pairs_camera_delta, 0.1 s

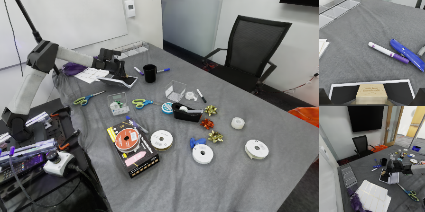R -263 -217 1090, 37 -12 92, 91 24 -33, 50. Camera 608, -5 -74 -67

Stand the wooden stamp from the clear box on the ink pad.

position x=-4 y=+25 z=+1 rotation rx=-7.5 ry=-1.4 rz=+3.7 grip=-1
